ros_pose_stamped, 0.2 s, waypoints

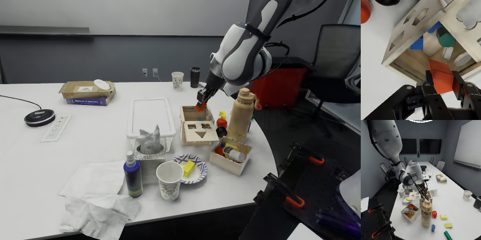R 589 -77 201, 36 2 -93, -3 100 0, 31. Camera 160 535 605, 56 -62 -56, -72 -69 4
pose: {position: {x: 0.5894, y: -0.0769, z: 0.2014}, orientation: {x: -0.016, y: 0.983, z: 0.005, w: 0.183}}
gripper: {position: 0.0307}

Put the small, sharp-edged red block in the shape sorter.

pose: {position: {x: 0.6293, y: -0.0726, z: 0.1238}, orientation: {x: -0.017, y: 0.983, z: 0.005, w: 0.180}}
gripper: {position: 0.0000}
